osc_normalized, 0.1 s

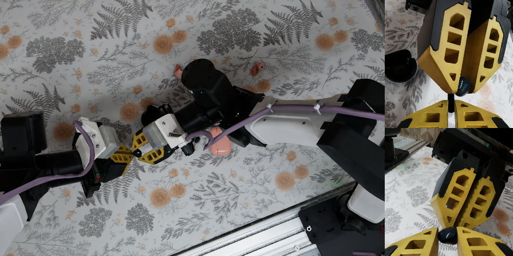R 250 45 98, -14 96 -24, 96 19 19, 15. L 252 73 88, -7 -85 -52, -95 -10 29, 4. Camera 133 -6 762, 18 -8 -98, -36 -93 1

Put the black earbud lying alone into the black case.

[0.000, 0.000, 0.000, 0.000, 0.000, 0.000, 0.78, 0.000, 0.000, 0.000, 0.002, -0.002, 0.002, 0.63]
